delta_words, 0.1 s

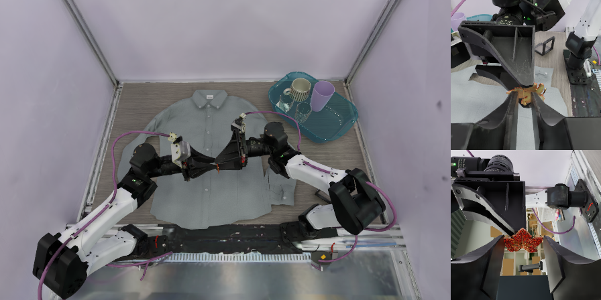R -35 724 347, -99 2 -11, 2 100 4, 45. L -55 711 338, 98 1 18, 18 -1 -98, 14. Camera 980, -2 88 47, 100 2 0

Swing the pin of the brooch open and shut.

R left 2 near 1 tipaway 0 close 25 L near 2 cw 1 close 14
